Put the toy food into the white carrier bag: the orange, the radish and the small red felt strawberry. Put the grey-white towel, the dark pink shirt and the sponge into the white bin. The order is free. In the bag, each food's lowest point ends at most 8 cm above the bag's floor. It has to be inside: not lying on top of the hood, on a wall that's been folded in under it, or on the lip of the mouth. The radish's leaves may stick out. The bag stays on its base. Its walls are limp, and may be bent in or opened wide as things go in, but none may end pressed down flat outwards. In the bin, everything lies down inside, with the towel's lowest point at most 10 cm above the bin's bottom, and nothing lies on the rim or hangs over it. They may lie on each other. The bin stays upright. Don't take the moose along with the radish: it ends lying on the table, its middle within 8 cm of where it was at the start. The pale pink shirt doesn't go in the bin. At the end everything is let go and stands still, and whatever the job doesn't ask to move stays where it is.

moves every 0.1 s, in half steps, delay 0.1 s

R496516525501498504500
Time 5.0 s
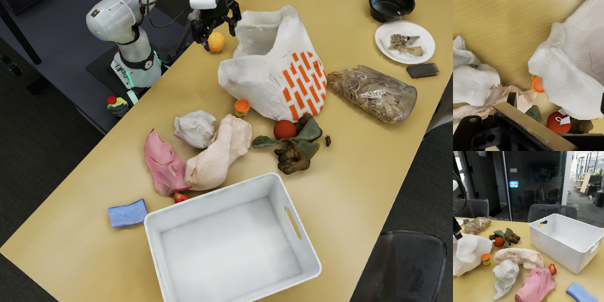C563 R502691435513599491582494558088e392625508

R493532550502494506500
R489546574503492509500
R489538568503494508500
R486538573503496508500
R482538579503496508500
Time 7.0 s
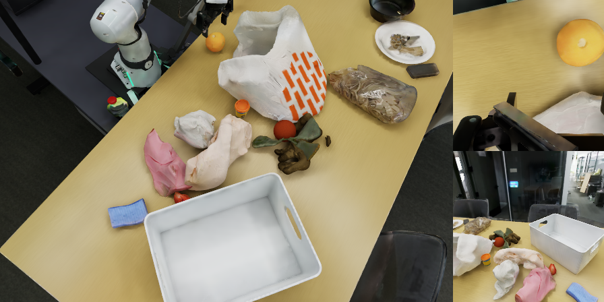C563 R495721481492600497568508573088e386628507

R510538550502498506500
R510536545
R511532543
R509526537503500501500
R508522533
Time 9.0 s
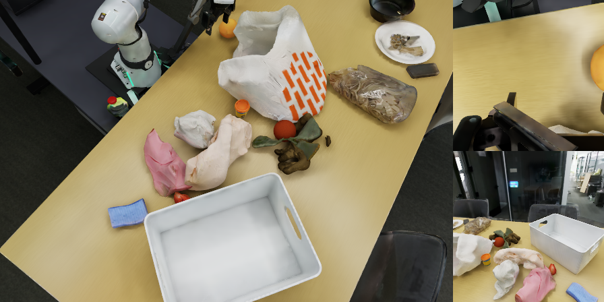C563 R497731493488599498566510574088e393623503

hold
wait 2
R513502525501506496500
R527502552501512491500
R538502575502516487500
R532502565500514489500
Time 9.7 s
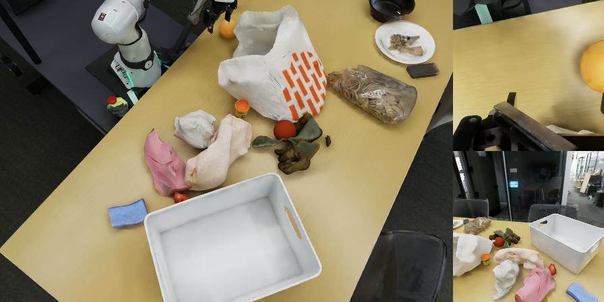C563 R500731498491600499570507571088e393623503

R532510565500516489500
R537520565500518489500
R541528570502520489500
R530552553502514493500
R518574532501508497500
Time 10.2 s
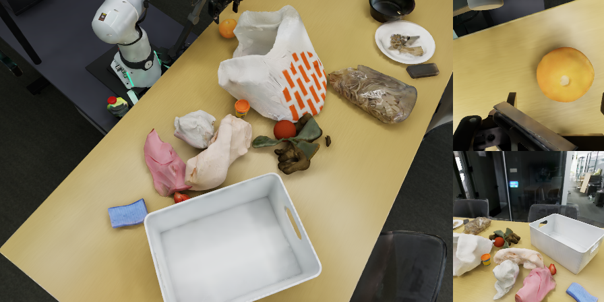C563 R507735512500600500577501564088e398622504

R510580511
R505586496
R502586489
R502564487
R500544487
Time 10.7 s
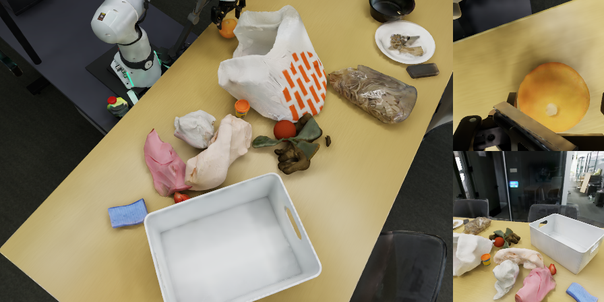C563 R508748515500600501578500562088e408619502

R500524487
R501514485
R500510483
R499510481
R499508481496500499460
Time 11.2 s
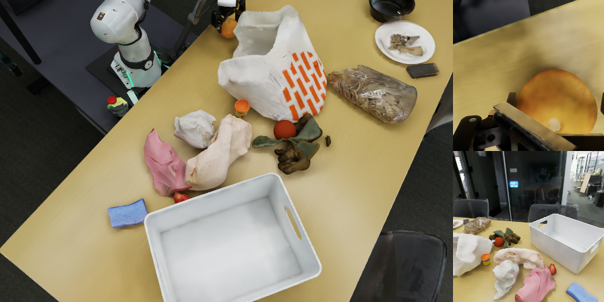C563 R508751516499600502578499562088e412618501

R499508479496500499460
R499506479496500499460
R499506479496500499460
R499506479496500499460
R499506479496500499460
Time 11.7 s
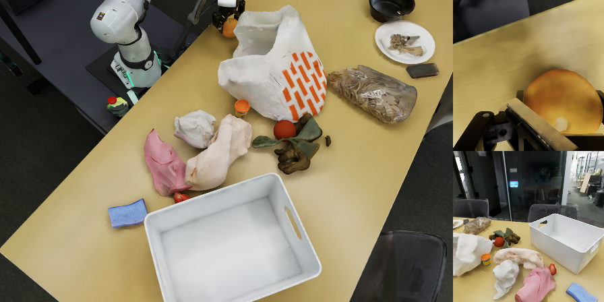C563 R508751515499600502579499562074e413618501

R498506482496498499460
R497504486
R495504491
R495502493
R495502493
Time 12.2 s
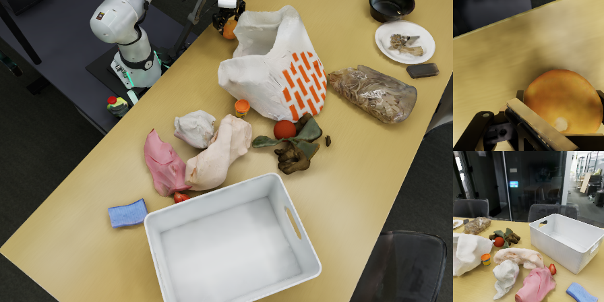C563 R509752514500600501578500562074e412618501

R493454492
R491406493499500498490
R473370474501504496490
R460344466502506489490
R465374481504502488490
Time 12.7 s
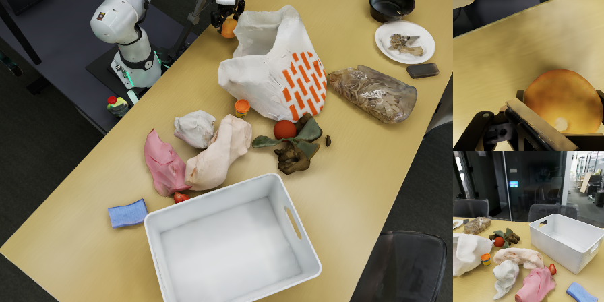C563 R506741508499600498581502559074e403621503

R472412500504498488490
R480452514506496493490
R485476523509496497490
R490484525511496500490
R493484528513496502490
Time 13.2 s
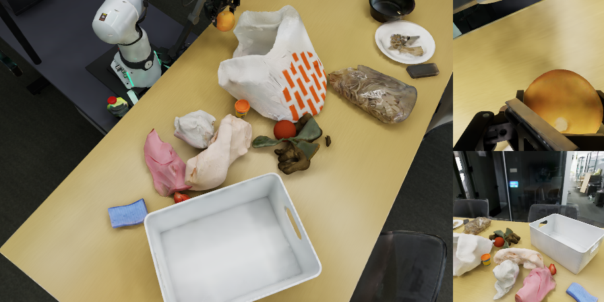C563 R503733504504600496581499558074e387627506

R496484525511496500490
R499486520506496500490
R502488512
R503492508
R503496503
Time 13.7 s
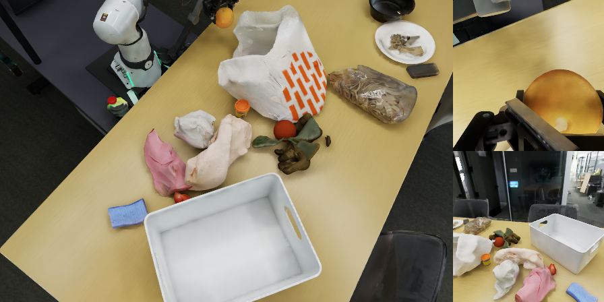C563 R502731507504600500580497560074e386627505

hold
hold
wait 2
R489488474501504497490
R478474451501506496490
R466462429501506491490
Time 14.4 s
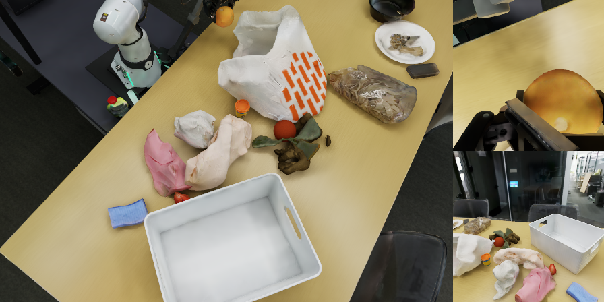C563 R502729506504600501581496559074e384628505

R467468433499506492490
R465476421495506493490
R465484411492506496490
R465488398491506499490
R474492412493504498490
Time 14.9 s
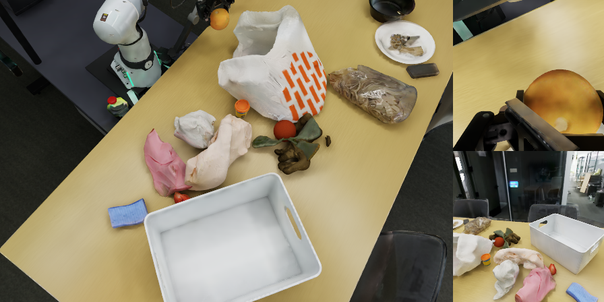C563 R497723494506600503583493556074e377633506

R481500407494506500490
R487508400494506502490e516502532
R490512391495508504490e535490532
R492512407497506503490
R506522411498506501490
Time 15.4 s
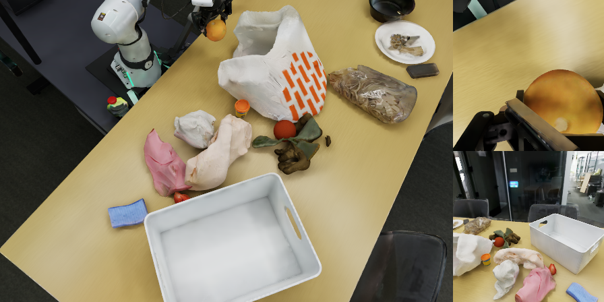C563 R495723479506600502585493552074e378634509

R520532414498506501490
R532544407497506499490
R529542423497506499490
R546548439498506494490
R563552451496506489490
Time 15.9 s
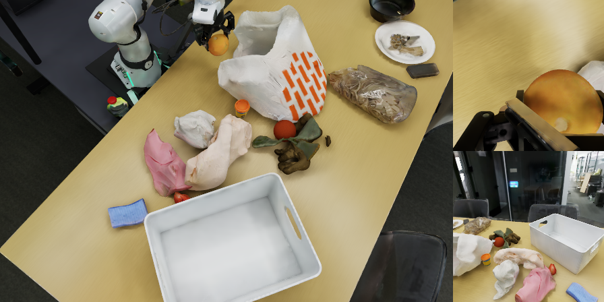C563 R499727467508600503587491548074e387628509

R579558459495506485490
R564550470496504489490
R569552485497506486490
R578550497496506482490
R591548505494506479490
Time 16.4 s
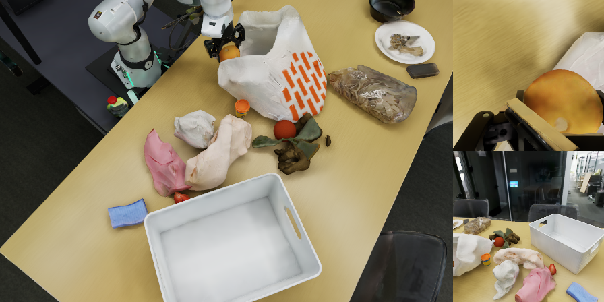C563 R511734462518598501587483546074e399621503

R576542509496506482490
R579542501496504482490
R585538493495502481490
R588536489494500479490
R572532493496500482490
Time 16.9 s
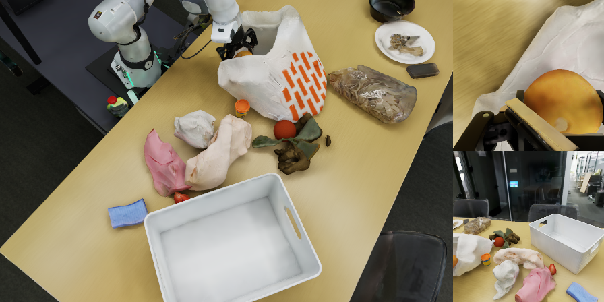C563 R524740461530595497586474545074e412617496

R564532494496498484490
R556526495497496486490
R552522496495496487490
R546518498496496489490
R540516498496496489490
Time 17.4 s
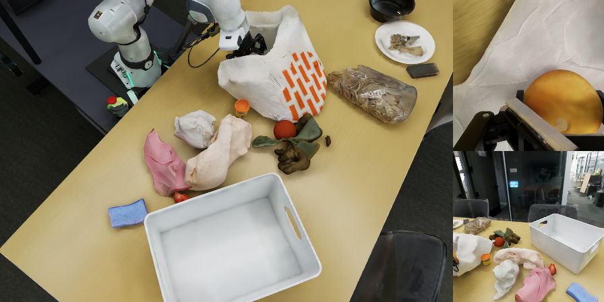C563 R532744459537593495583469546074e423615488

R536514500497496491490
R532512501497496491490
R530510500497496491490
R530510500497496491490
R525508499497496492490
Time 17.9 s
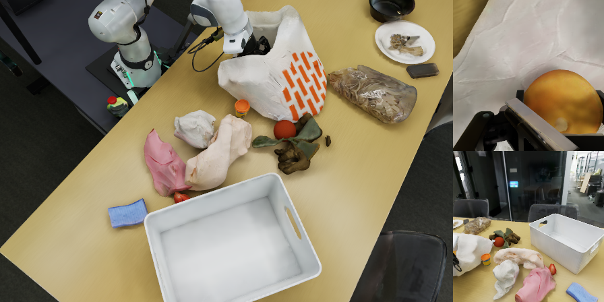C563 R537746458541591495581466547074e429615485

R519508499497498492515
R515506501498498494515
R511504502496498495515
R510502503497498497509
R508500504
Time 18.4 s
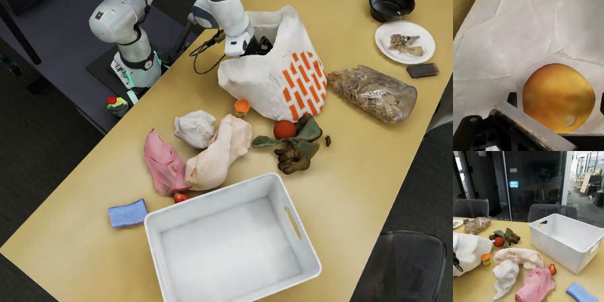C563 R538746457542591495581465548088e431615483

R506502504
R506502504
R503502503
hold
hold
